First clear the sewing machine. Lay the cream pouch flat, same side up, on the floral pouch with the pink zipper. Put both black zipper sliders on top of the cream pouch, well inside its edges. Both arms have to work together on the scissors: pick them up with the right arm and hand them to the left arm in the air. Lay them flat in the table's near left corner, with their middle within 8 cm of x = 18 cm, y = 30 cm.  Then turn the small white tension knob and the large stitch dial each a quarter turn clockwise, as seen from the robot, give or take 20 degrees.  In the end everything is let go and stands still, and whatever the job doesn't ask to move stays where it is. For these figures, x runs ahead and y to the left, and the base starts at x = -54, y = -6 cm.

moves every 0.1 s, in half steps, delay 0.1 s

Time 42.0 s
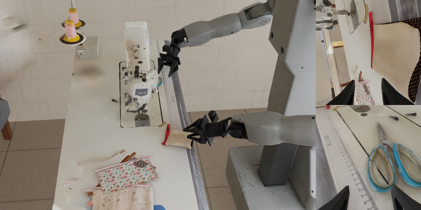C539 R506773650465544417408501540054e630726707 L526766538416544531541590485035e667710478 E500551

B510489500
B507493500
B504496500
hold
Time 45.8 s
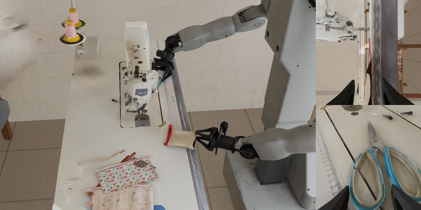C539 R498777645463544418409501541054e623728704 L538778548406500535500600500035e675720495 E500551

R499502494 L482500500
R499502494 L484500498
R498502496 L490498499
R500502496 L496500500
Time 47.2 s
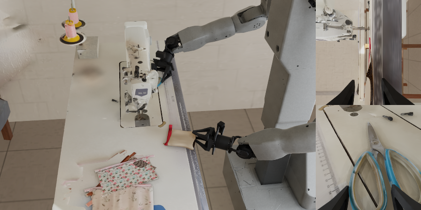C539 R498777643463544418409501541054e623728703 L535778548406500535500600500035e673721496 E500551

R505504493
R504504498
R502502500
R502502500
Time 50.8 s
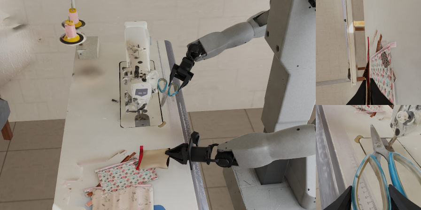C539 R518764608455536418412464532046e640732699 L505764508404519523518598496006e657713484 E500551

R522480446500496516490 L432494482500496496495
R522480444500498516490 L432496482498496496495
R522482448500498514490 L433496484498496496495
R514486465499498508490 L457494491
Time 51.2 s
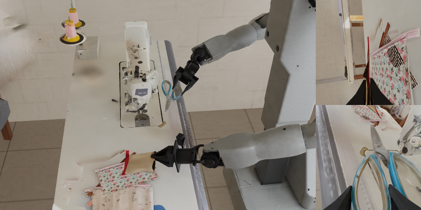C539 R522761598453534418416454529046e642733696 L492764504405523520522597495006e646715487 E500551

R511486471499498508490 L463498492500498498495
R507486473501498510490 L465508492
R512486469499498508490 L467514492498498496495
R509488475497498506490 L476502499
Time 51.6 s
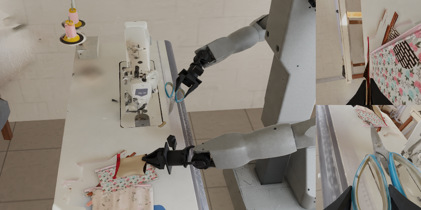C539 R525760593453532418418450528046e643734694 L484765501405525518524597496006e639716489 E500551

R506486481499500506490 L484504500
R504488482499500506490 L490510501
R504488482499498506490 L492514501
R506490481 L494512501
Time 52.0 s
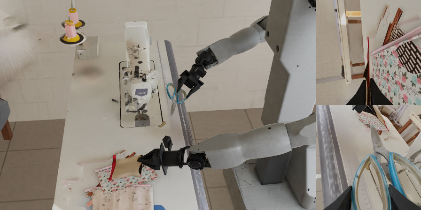C539 R526759589452531418420447527046e643734693 L481766501405525518525597495006e635716491 E500551

R506490483499500506490 L492510501
R504488484497500506490 L492510501
R504488484 L492508501500500500495
R503492488 L496504502
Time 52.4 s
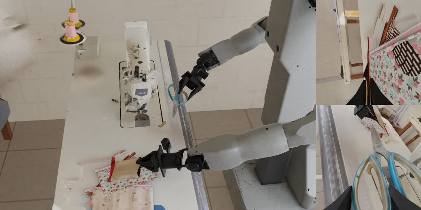C539 R527758586452530418421445526046e643735692 L479769501405525517525597495006e634717493 E500551

R501492494
R500492496
R500494496
R500494498
R498494498
R500494498
R500496498
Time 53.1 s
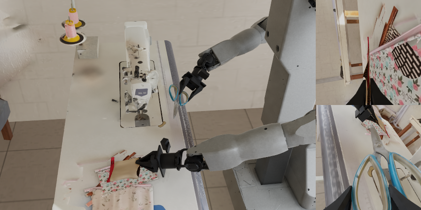C539 R528758585452530417421445526046e643735691 L479769501405525518525597495006e633717493 E500551

hold
hold
hold
L496502502496500483540
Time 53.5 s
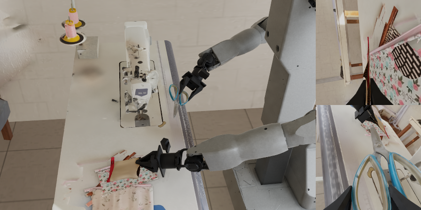C539 R528757585452529417421445526046e643735691 L479769501405525518525597495006e633717493 E500551

L492504501494500467540
L486492502494500465530
L481480494494498467511
L483484492492498465500
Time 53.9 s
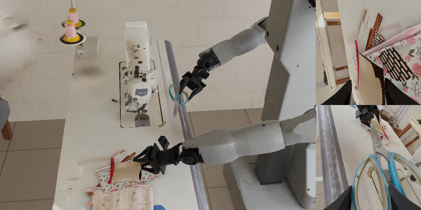C539 R528757585452529417421445526046e643735691 L478772502413547517547588492044e630715491 E500551

L486488498492500465500
L494488499493500469500
L500486496495500475500
L525490491497500488500
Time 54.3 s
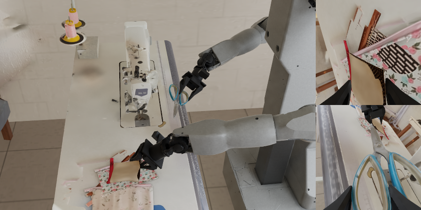C539 R528757585452529417421445526046e643735691 L477771502428568514567573488045e624711489 E500551

L546494485
L562490483
L570484484
L562476505505504494500
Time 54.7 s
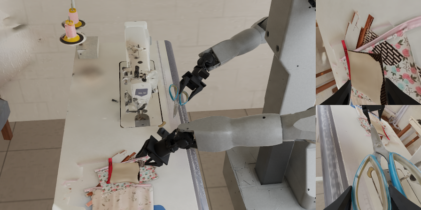C539 R528757585452529417421445526046e644735691 L485768502430570514569571487045e629709485 E500551

L553470530511510493500
L545476549513512491500
L538480559515514492500
L539488563515514490500
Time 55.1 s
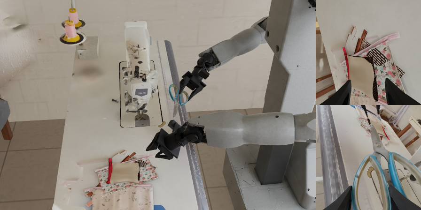C539 R528757585452529417421445526046e644735691 L494762508434571523571569488045e636706480 E500551

L539488561515514490500
L535484560515514492500
L534482556515512492500
L536482558515512492500
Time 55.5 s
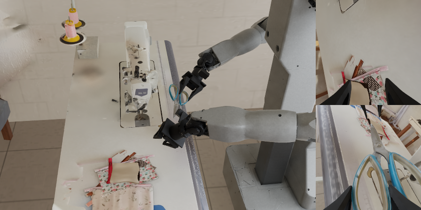C539 R528757585452529417421445526046e644735691 L501759522442572538574566488045e638707479 E500551

L537484561515514492500
L538486559515514492500
L536484558515514492500
L535482562515514492500
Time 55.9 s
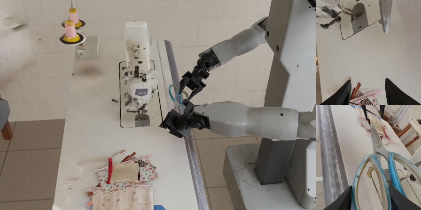C539 R528757585452529417421445526046e644735691 L506755533449570550576564488045e639707479 E500551

L535482562515514492500
L535484566517514492500
L537484569517514490500
L535488568515514490500
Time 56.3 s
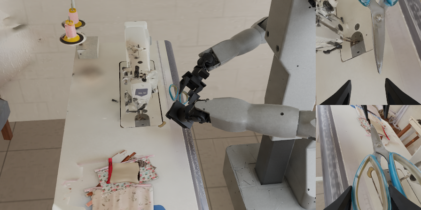C539 R528757585452529417421445526046e644735691 L513751546459566563579561488045e639708480 E500551

L531490566515514492500
L519494542509510495500
L508504537504506498500
L502510536504504498500
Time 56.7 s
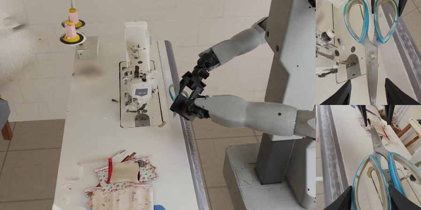C539 R528757585452529417421445526046e644735691 L518750557467562571580558486045e639710483 E500551

L500510538504504496500
L501504528
L498506518
L494508515
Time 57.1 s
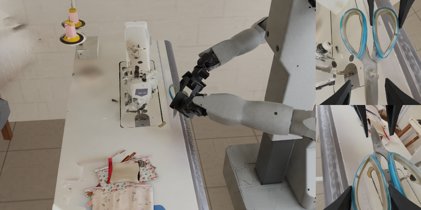C539 R528757585452529417421445526046e644735691 L519751563470561573581557485045e637713486 E500551

L495510511
L496510516
L496510514
L495508511
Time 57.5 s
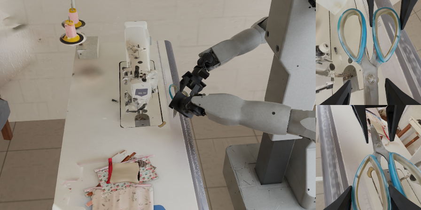C539 R528757585452529417421445526046e644735691 L518753566470561573581557485045e636714488 E500551

L494506513
L495504509
L498502504
hold
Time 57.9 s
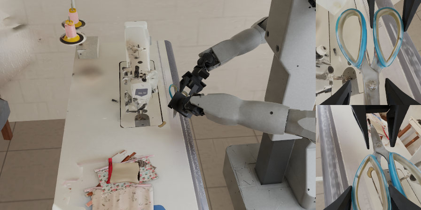C539 R528757585452529417421445526046e644735691 L517754568470561573581557485045e635715490 E500551

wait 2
L500506500
L498510500
L498512500502500500500
L502506504
L502502504
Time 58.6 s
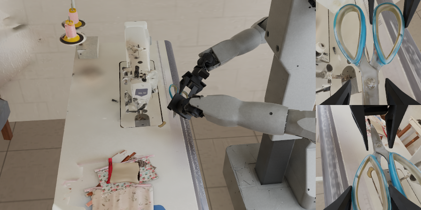C539 R528757585452529417421445526046e644735691 L516756567470561573581557486045e635715490 E500551

hold
hold
L504502502
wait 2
L500500500500500500464
L500500500500500500464
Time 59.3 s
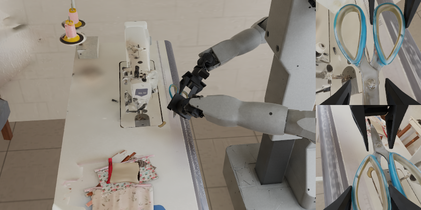C539 R528757585452529417421445526046e644735691 L516756567470561574581557486045e635715490 E500551

L502500500500500500478
L500498500500500500487
L498500500500498500488
L498500498500498500488
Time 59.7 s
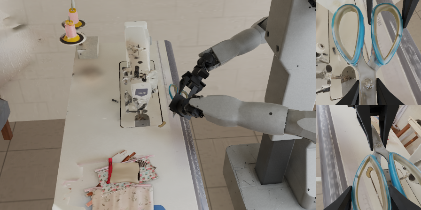C539 R527757585451529418421445527046e644735691 L517756567470561574581557486022e635715490 E500551

L500500500
hold
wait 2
R500500500502500502514
R500500500500500502512
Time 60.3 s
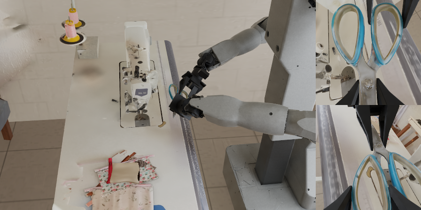C539 R527757585452529417421445527047e644735691 L517756567470561573581557486022e635715490 E500551

R500500500500500500510
hold
hold
hold
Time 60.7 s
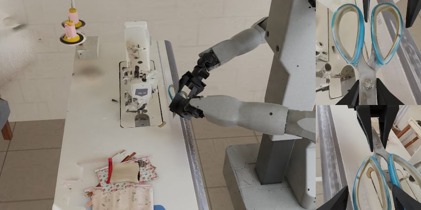C539 R528757585452529417421444526057e644734692 L517756567469561573581557486022e635715490 E500551

R505502529
R510502557
R506504575494504495500
R506514575491508491500
R501512548481512486500 L497500477
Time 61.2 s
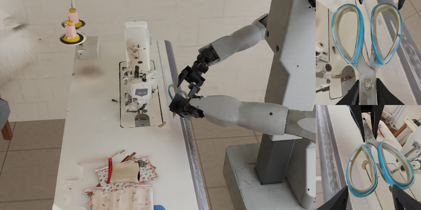C539 R527756596450527418421446530057e646733697 L517756567469561573581557487022e635715490 E500551

R495512526474514481500 L493500455
R487510513472518479500 L493502441500496496490
R483508506472518479500 L494506429499490494490
R483506504472518481500 L500506432501486494490
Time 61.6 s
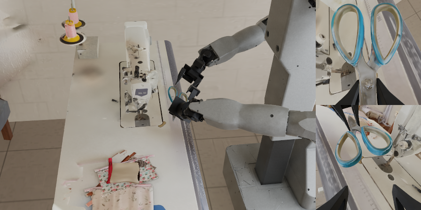C539 R525757601445519419419463546057e651733695 L516756561470560574582556488022e636714488 E500551

R481508504472518481500 L507510438501486490490
R482510502470518479500 L509514441503484488490
R482510502472518479500 L505512438503484490490
R482508502472518481500 L505510438501484490490
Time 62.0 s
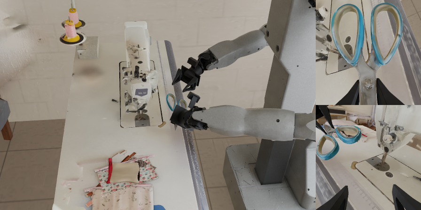C539 R521757603437511423422486561057e654736686 L517757550467560572586551497022e640712485 E500551

R482508502472518481500 L507512436501484490490
R482510500472520479500 L507510438501484490490
R482508500472518479500 L507510438501484490490
R482506500470518479500 L505510438503484490490
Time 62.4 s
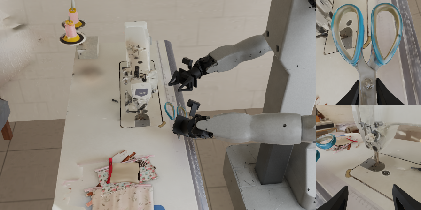C539 R517758604429505430431510571057e657737676 L517759539463562569589545507022e643710482 E500551

R480508502470518479500 L505510436503484490490
R480508502472518481500 L507512436501484488490
R482508500472518481500 L509510439501486488490
R482508500472518479500 L507508438501486490490
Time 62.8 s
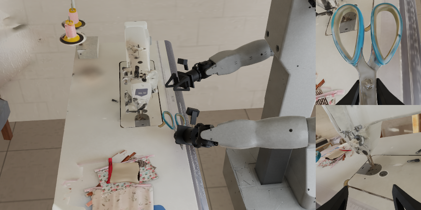C539 R512759604421502439443534575057e658738666 L518761527460562567590538519022e646708479 E500551

R482510500470518479500 L505508436501484490490
R482508500470518481500 L507510436501484488490
R482510502472518479500e499500472 L509510439503484488490
R484508500472518479500e496500483 L507510438503484490490
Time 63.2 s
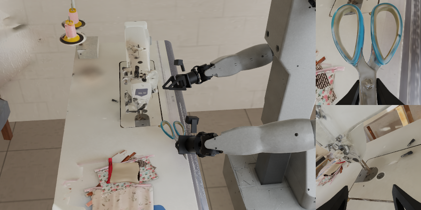C539 R508760605414502449460557571057e659738655 L519762516457564564590531529022e649706477 E500551

R483508504474516481500 L507510438501486490490
R479508512472518481500 L507510438501486488490
R478506502470518481500e491500477 L507508438501484490490
R481504494472518481500e487500490 L505506438501484490490
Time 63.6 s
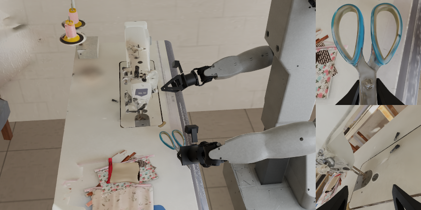C539 R505763608409507460479576562057e659737650 L520764505456566561589524539022e650705475 E500551

R478502502474516483500 L509508439503484488490
R476506517474518483500 L507508438503484490490
R479506508472518481500e485500488 L505508436501484490490
R483506494470516481500e484502498 L507508438501486488490
